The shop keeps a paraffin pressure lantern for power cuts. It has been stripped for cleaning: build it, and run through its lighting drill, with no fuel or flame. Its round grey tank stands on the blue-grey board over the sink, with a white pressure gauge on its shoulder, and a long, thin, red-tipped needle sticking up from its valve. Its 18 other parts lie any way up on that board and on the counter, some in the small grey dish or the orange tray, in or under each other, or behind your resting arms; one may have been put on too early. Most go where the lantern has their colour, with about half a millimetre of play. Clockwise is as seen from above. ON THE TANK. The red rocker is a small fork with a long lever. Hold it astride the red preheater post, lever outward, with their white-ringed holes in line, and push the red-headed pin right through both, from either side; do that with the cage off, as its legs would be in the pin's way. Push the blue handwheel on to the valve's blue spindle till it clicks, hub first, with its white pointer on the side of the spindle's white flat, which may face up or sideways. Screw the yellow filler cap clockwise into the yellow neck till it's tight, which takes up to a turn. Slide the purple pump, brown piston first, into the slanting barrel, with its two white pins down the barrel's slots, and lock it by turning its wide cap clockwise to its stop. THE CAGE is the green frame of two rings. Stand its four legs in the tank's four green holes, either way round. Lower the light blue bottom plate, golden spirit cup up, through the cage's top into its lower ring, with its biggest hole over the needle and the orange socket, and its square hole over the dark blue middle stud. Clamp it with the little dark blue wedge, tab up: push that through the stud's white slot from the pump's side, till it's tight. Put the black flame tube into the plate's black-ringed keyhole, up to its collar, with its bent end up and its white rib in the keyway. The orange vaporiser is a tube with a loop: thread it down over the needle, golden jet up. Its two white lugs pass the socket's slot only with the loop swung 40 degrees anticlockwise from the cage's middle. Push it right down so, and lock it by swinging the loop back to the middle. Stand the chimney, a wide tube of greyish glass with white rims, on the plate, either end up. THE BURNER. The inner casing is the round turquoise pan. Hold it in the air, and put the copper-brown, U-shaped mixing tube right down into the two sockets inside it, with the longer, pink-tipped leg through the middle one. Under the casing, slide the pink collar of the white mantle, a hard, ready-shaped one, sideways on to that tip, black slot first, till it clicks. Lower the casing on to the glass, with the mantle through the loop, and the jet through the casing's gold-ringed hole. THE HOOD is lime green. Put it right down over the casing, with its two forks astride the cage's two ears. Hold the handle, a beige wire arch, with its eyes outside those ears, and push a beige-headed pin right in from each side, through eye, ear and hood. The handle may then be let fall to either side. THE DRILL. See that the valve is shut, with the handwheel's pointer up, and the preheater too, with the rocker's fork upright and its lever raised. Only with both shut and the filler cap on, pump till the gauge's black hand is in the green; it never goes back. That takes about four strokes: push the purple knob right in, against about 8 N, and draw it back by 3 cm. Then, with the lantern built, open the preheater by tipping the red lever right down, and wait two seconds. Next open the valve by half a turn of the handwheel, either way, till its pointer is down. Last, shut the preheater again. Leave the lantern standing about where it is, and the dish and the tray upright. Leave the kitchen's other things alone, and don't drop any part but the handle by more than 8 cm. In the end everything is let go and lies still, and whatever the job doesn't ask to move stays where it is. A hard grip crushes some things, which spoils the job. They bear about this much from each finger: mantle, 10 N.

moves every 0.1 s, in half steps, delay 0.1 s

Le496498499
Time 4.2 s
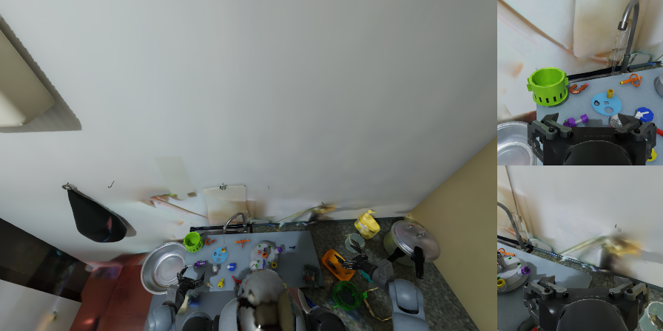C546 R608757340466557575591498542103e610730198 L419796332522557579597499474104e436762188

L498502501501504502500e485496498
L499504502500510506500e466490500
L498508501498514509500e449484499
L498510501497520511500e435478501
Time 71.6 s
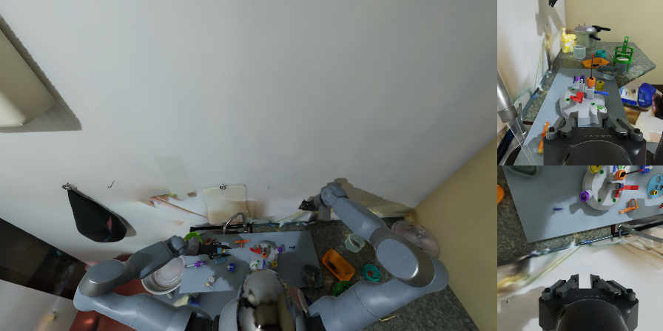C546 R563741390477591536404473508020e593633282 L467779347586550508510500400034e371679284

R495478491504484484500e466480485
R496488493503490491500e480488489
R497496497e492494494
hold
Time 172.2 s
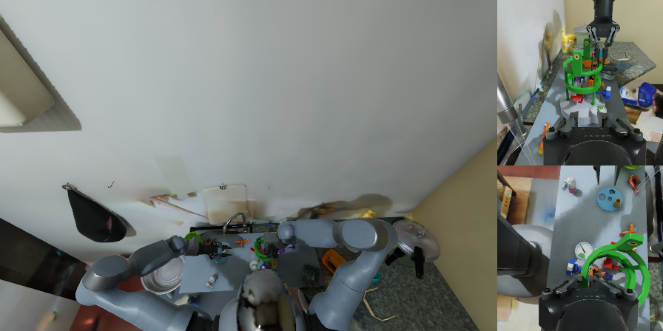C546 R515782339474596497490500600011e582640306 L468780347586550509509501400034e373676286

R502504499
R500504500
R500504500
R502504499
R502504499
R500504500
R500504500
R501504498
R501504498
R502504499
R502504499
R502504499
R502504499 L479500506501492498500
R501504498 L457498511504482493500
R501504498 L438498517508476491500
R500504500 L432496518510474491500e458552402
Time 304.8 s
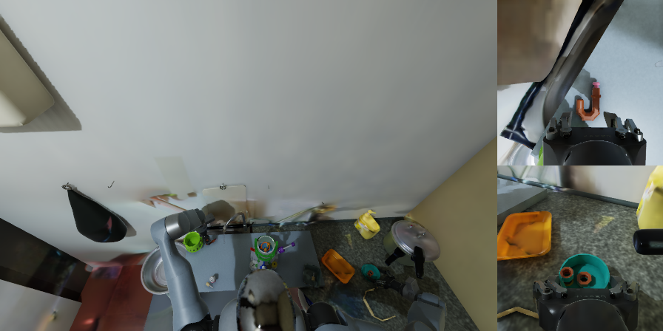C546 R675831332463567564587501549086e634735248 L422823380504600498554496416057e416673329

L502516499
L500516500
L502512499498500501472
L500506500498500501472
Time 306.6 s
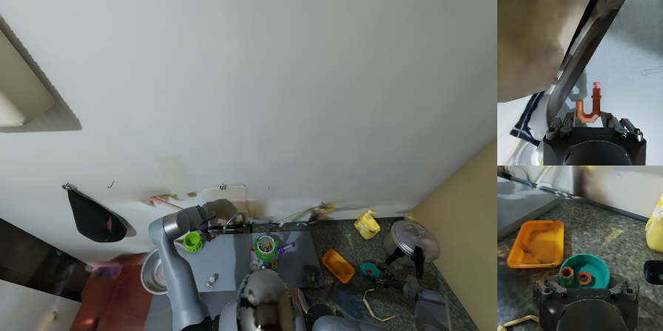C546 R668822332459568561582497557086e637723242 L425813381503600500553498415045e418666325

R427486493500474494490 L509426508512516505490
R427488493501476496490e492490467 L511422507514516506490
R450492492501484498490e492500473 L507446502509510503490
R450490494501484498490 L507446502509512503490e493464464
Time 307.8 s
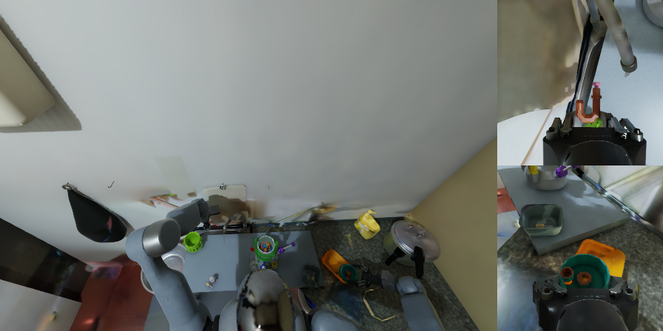C546 R631815328444573540548489587086e634715229 L431774386496597524525524406045e419640301

R442492488500480494490 L509434502512516505490
R428486490502476493490 L515420508516518506490
R450490494501484498490 L511446503509512503490
R450490494501484498490 L512454498509512503490
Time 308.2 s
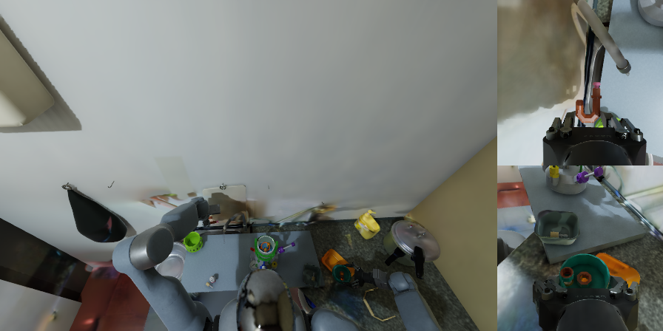C546 R621814326443575533536487592086e634714228 L432764387496595532515532406045e418636294

R438490489500480494490 L514448498514518504490e483484451
R424484490500474494490e502482501 L516438499516520504490e478484442
R424484490501474496490e504478507 L519450492515520502490
R424486490502474493490 L518460490516522504490
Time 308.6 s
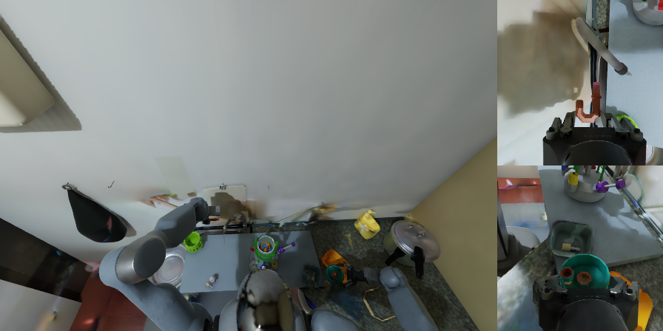C546 R609811324441577525522485596086e634713227 L435754387498591541503541409045e415633285

R426488489502474493490 L516470485514522504490
R424484491501476496490 L516474483514522504490
R426484491501476496490 L516478483513520502490
R426484489501476496490 L518480482513520502490
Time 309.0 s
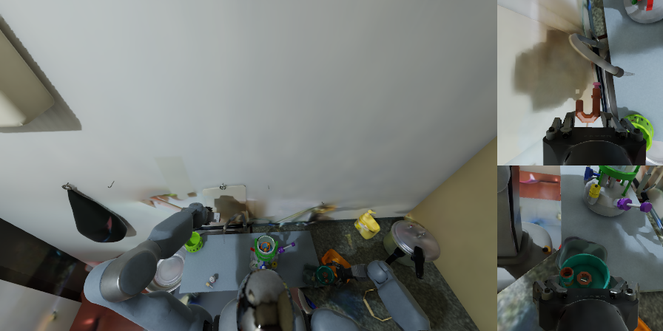C546 R593808323441580514502484599086e635711230 L439748385504586551485551415045e413631276

R452490494501484498490e507486517 L509486487509512502490
R453484495500488500490e508486519 L509486487509512502490
R444480494496488499490 L513482488511518503490
R428474497496484501490 L518480484513520502490
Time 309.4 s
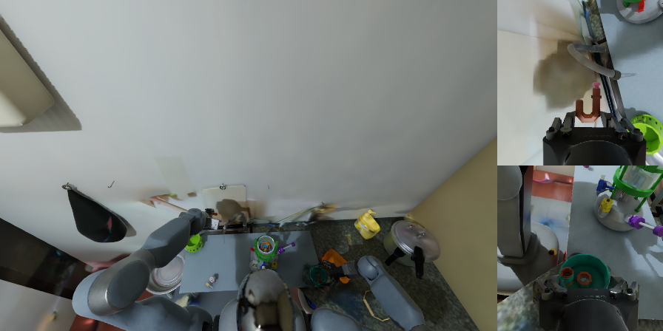C546 R581805322441581508492485598086e636709233 L442745383509582556474557422045e410631270

R453482497501490502490 L509486489509512502490
R458478500499494502490 L509486487509514502490
R449470505495496506490 L513482488513518502490
R433462508496494507490 L516480483513520500490
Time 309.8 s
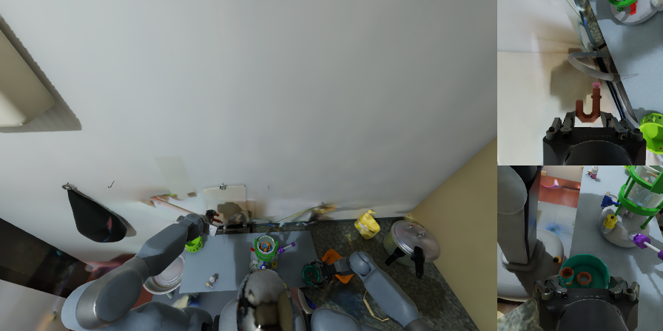C546 R572801321439580503487486598086e637709237 L445743381514578561466561429045e408631266

R459478504497496505490 L511488486506512500490
R459474504497498505490 L507486489509512502490
R450466507494500508490 L513480488513518502490
R438458508495498510490 L516480485513520502490
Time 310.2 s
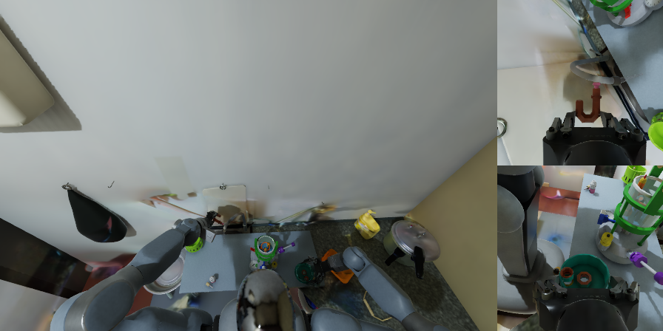C546 R562795323436577500487489598086e638709241 L447740379521574564457566438045e405632261

R464476505497498505490 L509486489509512502490
R461476503497498505490 L509486489509512502490
R448466507494500508490 L515482487513518502490
R438458508495498510490 L516480485513520502490
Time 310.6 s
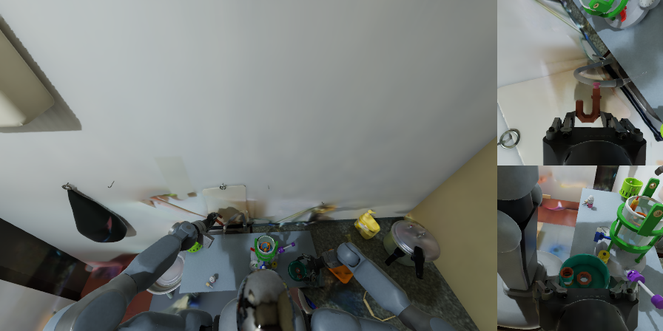C546 R552789324432573497487492599086e639709247 L450737377527569567449569449045e402634256

R462474505498498507490 L509486489509512502490
R462476505498500507490 L510484491509512502490
R450468509494500508490 L515482487511518503490
R440460508494498508490 L517480487513520502490
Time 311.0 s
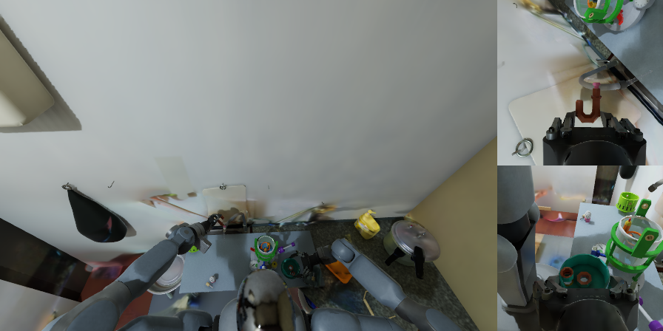C546 R542782325427568494487495599086e640708253 L453734374534565568442572461045e399636252

R462474507 L510486491508512500490
R462476505498500507490 L509486489508512500490e480516481
R450466507495500510490 L513480488513518502490
R441462505495498510490 L517478487515520502490
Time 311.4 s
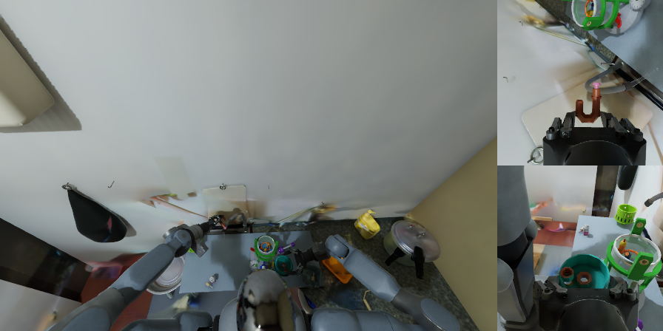C546 R530775326423563491487499599086e640707261 L456731372543560568437574476045e395639249

R464476505 L510486491509512502490
R464476505497498505490 L510486491509512502490
R448466509494500508490 L515480487513518502490
R440460510494500508490 L516478485513520500490
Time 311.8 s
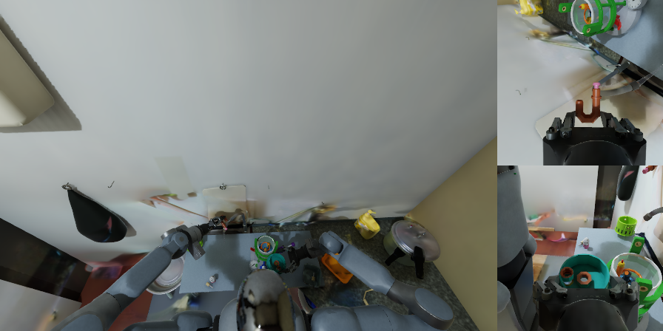C546 R522770327420559489487501599086e639706268 L459729370549556567434574487045e392642247

R464476505 L510486491508512500490
R462474505498498507490e496506528 L507484494509512502490
R448466509495500510490e493508540 L512478492513518502490
R440462508495500510490 L514474492515520502490
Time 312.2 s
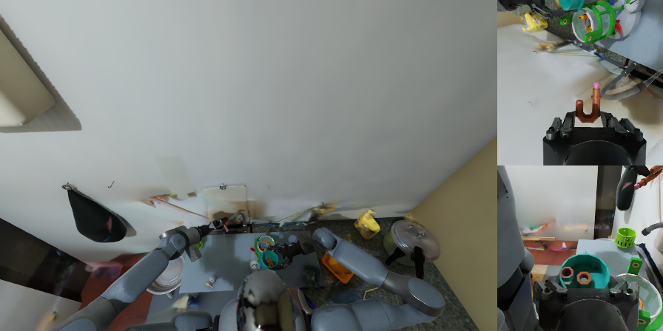C546 R512763329417554487487504599086e638705276 L462727367557552564432574500045e389645245

R466478504 L507482496511510501490
R464476505497498505490 L507484494511510501490
R450466509494500508490 L513482488513518502490
R440460510495500510490 L517482487513520502490
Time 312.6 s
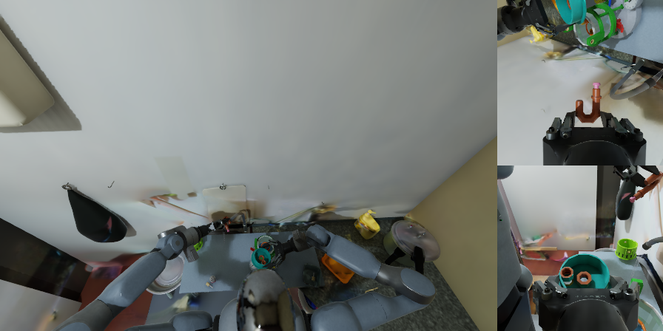C546 R502757329414549485486507599086e636705284 L465724365563548561432572514045e386648244

R465476508497500505490 L507484496511510501490
R489492503 L517488487515516502490
R502500506 L530488476522526504490
L540496467526528503490
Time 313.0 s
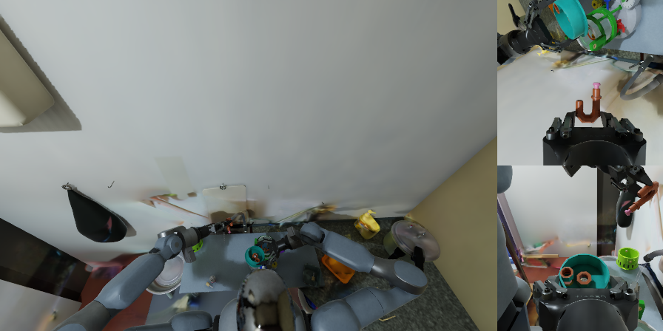C546 R496753330413546483486509599086e634705290 L469722362571543556434568531045e382653244

L545504463528526502490
L550512458525526501490
L550516458526528503490
L550518458526528503490
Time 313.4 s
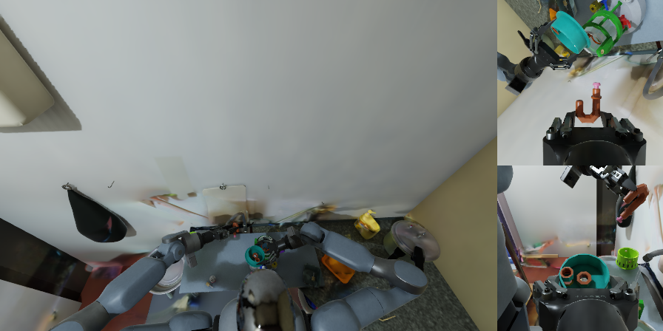C546 R496753330413546484486508599086e634705290 L478723355580534549441557557045e376660246

L550514458525526501490
L550514458525526501490
L552514457526528503490
L550514458526528503490
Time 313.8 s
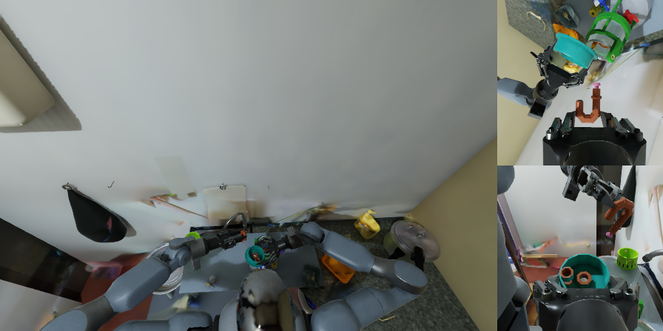C546 R496753331413546484486508599086e634705290 L488726346588527538453542578045e371667252

L550514458526526503490
L550514458526526503490
L549514456526528503490
L529510472513516502490
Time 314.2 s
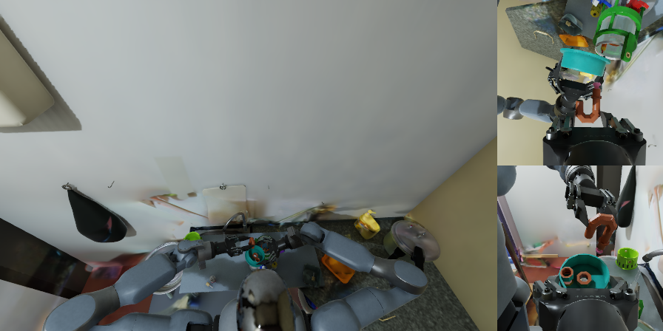C546 R496753331413546484486508599086e634705290 L499729337595523523472521594045e370670262

L523510480511512501490
L529508477517516501490
L529510477515516502490
L516506489509508502490
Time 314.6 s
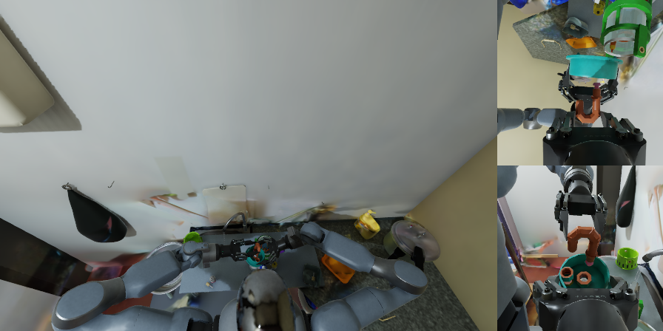C546 R496753331413546484486508599086e634705290 L504730332596522516481513597045e371669269

L505512496504504501490
L501516498
L499518498502502501490
L499514498
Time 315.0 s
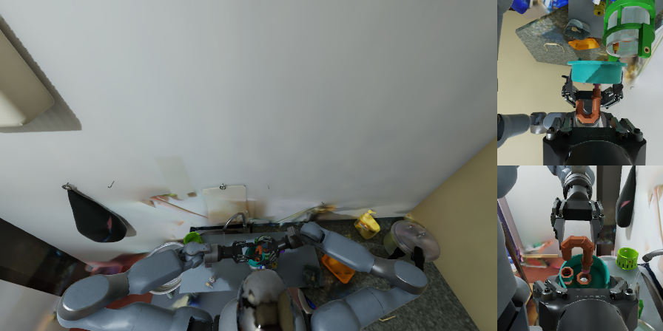C546 R496753331413546484486508599086e634705290 L505733331597522513484510598045e372669272

L499512498
L499510498502500499490
L501510498
L501510498502502501490
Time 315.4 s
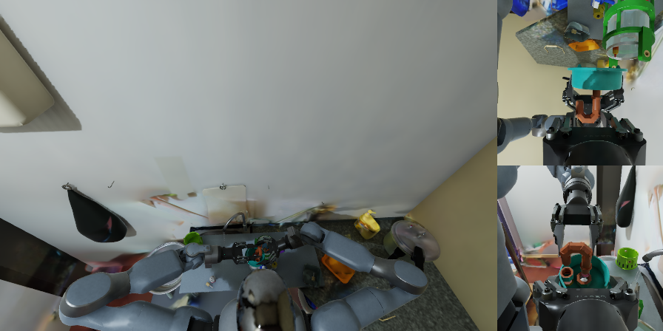C546 R496753331413546484486508599086e634705290 L505735330597522513485508599045e372669274

L499510498
L500504500e496510501
Le495510497
hold
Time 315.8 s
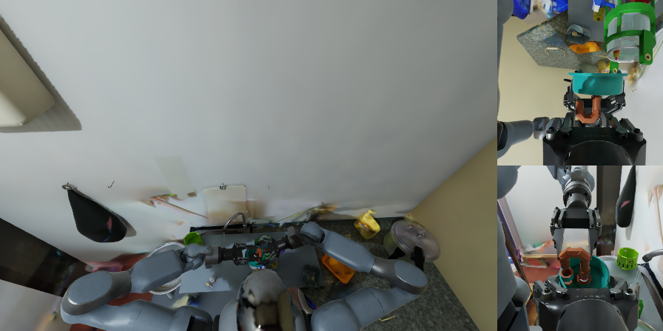C546 R496753331413546484486508599086e634705290 L505737330597523512486508599045e372670275

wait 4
L498500501
L496502499
L496502499
hold
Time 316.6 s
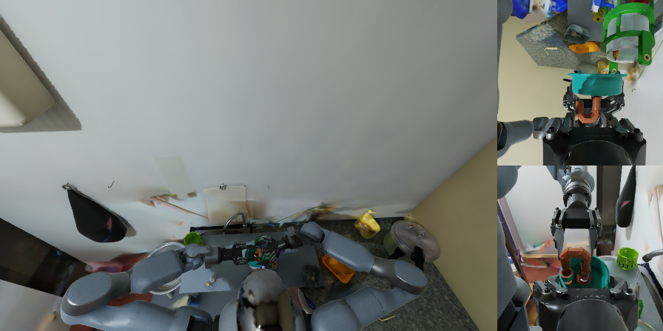C546 R496753331413546484486508599086e634705290 L505737330597522512486508599045e371671274

hold
hold
L498504501
L498510499
L496514499
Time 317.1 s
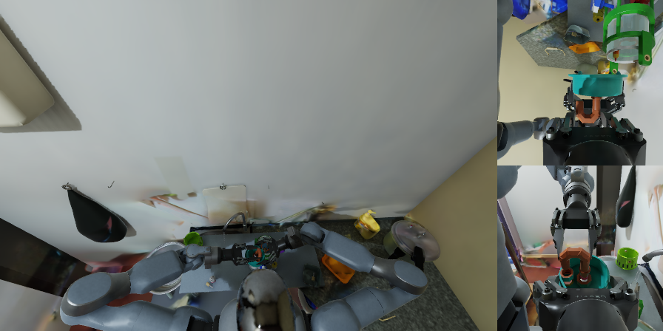C546 R496753331413546484486508599086e634705290 L504737329597522512486507599045e371671274

L496518501
L496518501
L496518499e492520500
L496516499e489522499
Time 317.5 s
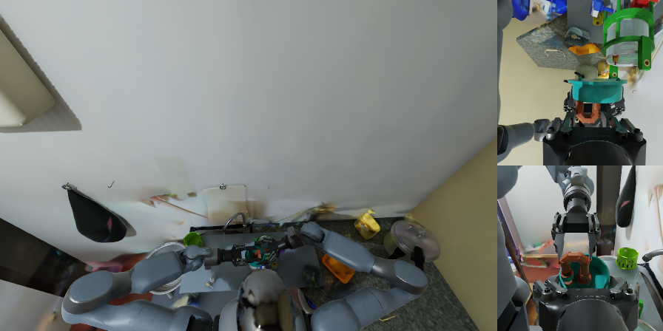C546 R496753331413546484486508599086e634705290 L504740329597522512486507599045e371672275

L498512501
L498512501
L498512501
L496512501
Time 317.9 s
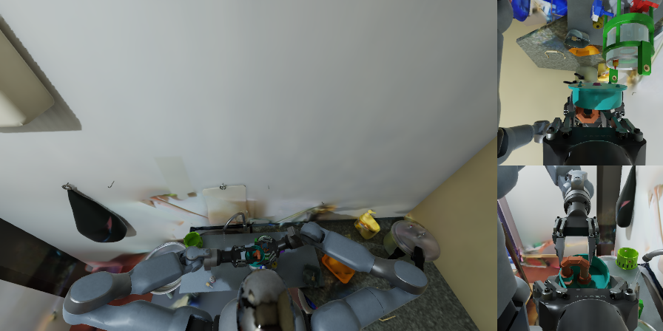C546 R496753331413546484486508599086e634705290 L503742329597522512486507599045e370675275

L496512501e493516498
L498508501e493516496
L498506501
L498506501
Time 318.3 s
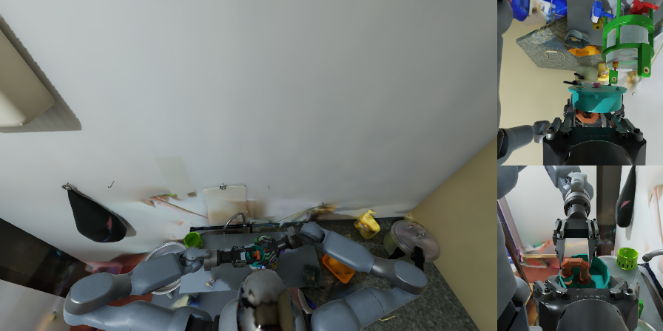C546 R496753331413546484486508599086e634705290 L503743329597522512486507599045e369677275

L500506500
L500506500
hold
hold
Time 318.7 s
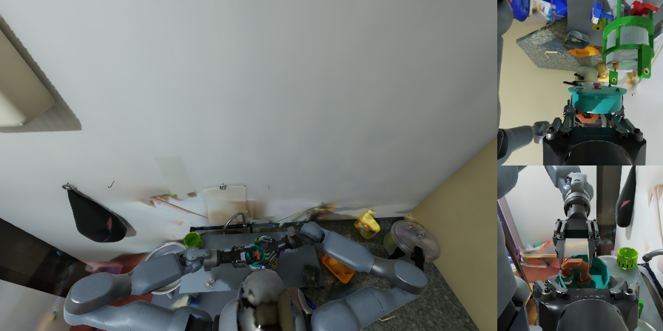C546 R496753331413546484486508599086e634705290 L503744329597522512486507599045e369677275

hold
L500500500
L501500502
L501500502500500500514
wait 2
L502498499500500500494
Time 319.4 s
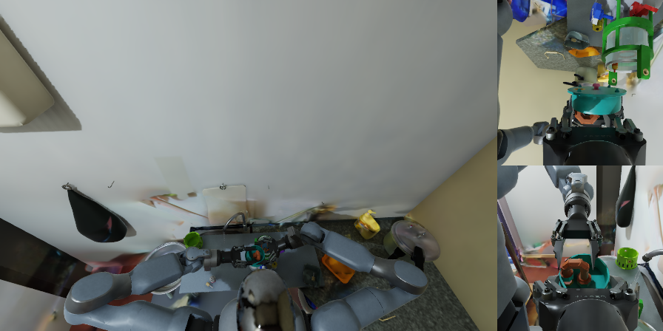C546 R496753331413546484486508599086e634705290 L503744329597522512486507599056e369677275

L502498499500500500491
L502496499501500498494
hold
hold
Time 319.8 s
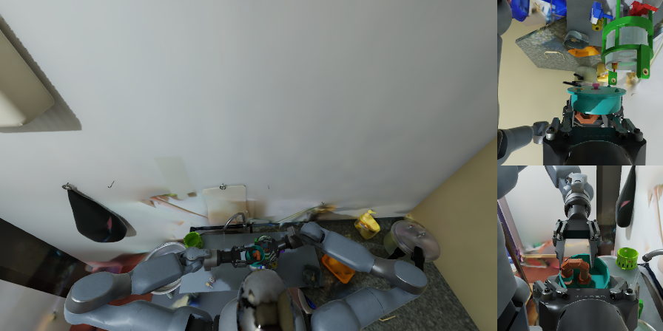C546 R496753331413546484486508599086e634705290 L503744329597522512486507599049e368677274

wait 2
L474494495
L445488491
L432484495
L429484499
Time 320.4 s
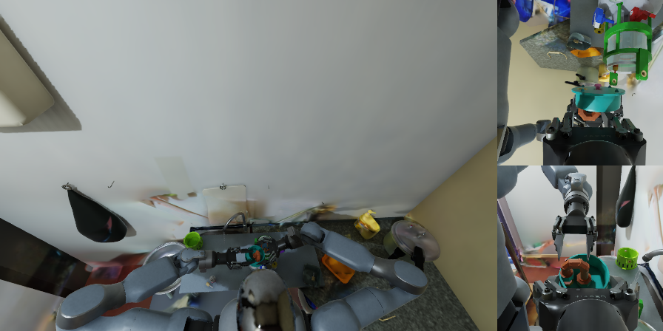C546 R496753331413546484486508599086e634705290 L496743327597522511487508599049e366681266

L455488503
L463510494504496505500
L457530475504494507500
L455536468504494505500
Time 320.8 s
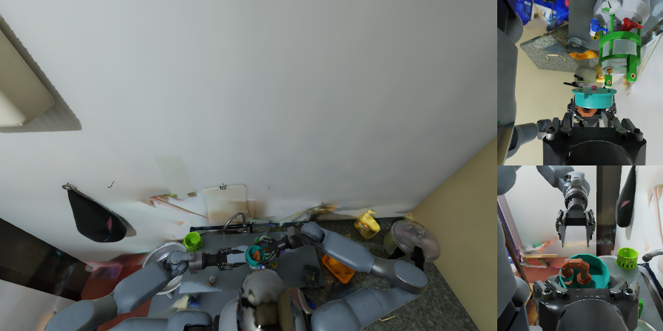C546 R496753331413546484486508599086e634705290 L486744325596523514485506599049e366678255

L457538467504496505500e514468471
L453542468504496505500e511480467
L453540468506494505500
L469526480503496503500
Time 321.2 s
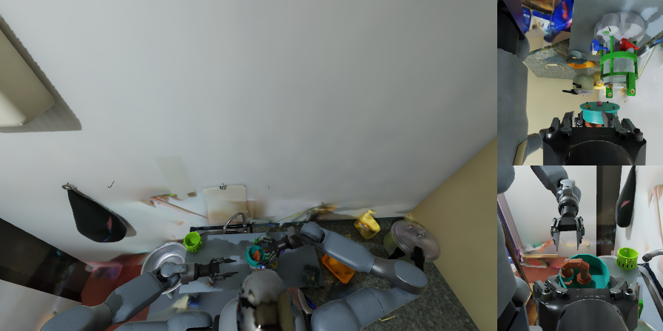C546 R496753331413546484486508599086e634705290 L477752318595526517481502598049e369671250

L470526482501496504500e502500472
L459536475504496505500e502504466
L452542473504494505500
L466528485503494503500
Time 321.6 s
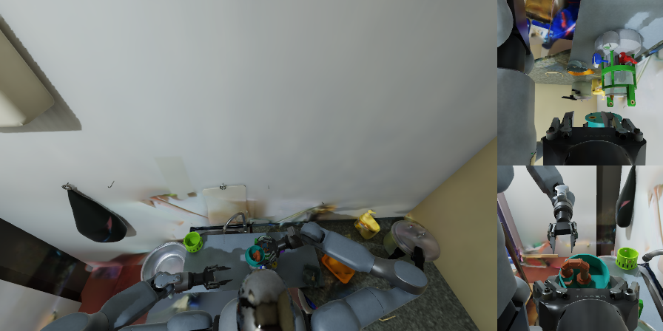C546 R496753331413546484486508599086e634705290 L470759312594528520479500598049e370669246

L464532492502494506500e497512476
L455544489502494506500e493522471
L449552490502494506500
L466534498502496506500
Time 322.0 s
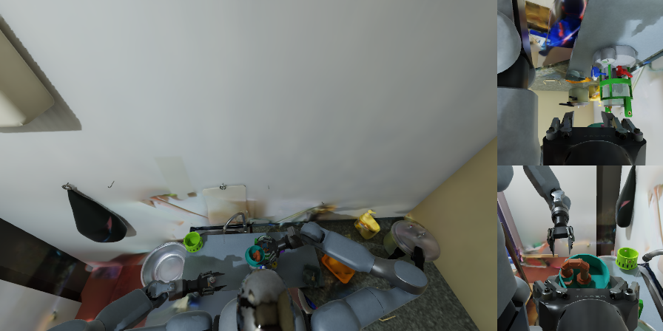C546 R496753331413546484486508599086e634705290 L462767309592531523476499597049e370671242

L466534506502496506500e491530478
L459548508500496506500e486540481
L451558511500494506500
L467538508499496504500
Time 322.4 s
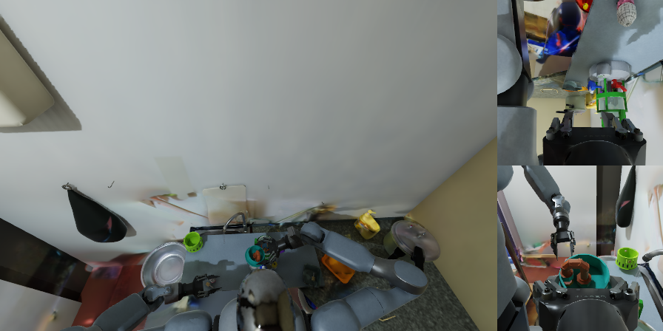C546 R496753331413546484486508599086e634705290 L455776309590535526473498596049e368676240

L468538512497496505500
L460552514498496507500e488538495
L454564514496494507500e487544498
L469538514
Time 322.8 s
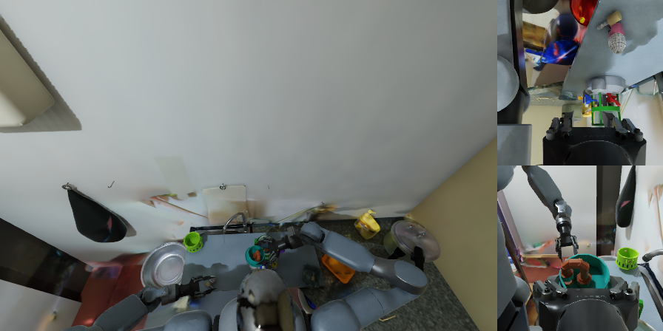C546 R496753331413546484486508599086e634705290 L447787311588539528470499595049e366683241

L467538514499496504500
L459550517500496506500
L453560516498496507500
L467540510497498505500
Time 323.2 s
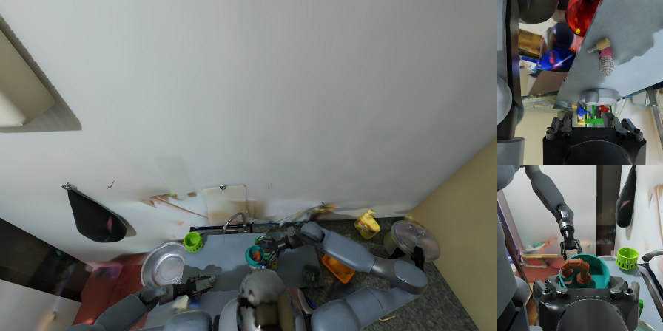C546 R496753331413546484486508599086e634705290 L441796314586542530468498595049e364689242

L469542507495496506500
L463552509496496507500e493530504
L459556510496496507500e493534506
L467540514499496504500
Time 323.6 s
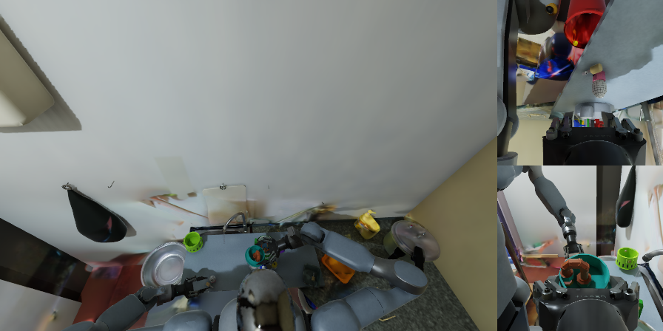C546 R496753331413546484486508599086e634705290 L435804315584546530466500594049e363693244

L477534513499498504500
L484530511
L489526512499498504500
L490522509
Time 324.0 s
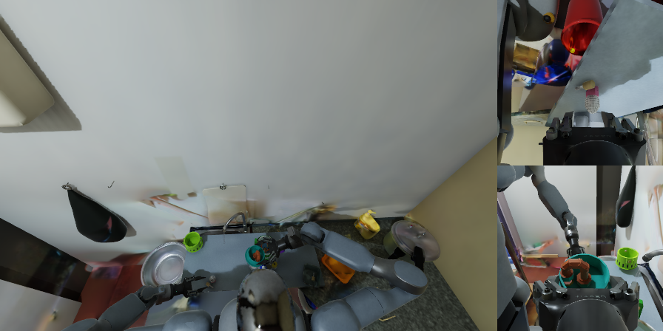C546 R496753331413546484486508599086e634705290 L432811317582548531465500594049e362698246

L493518506
L493516506
L495514504
L494514502499498502500
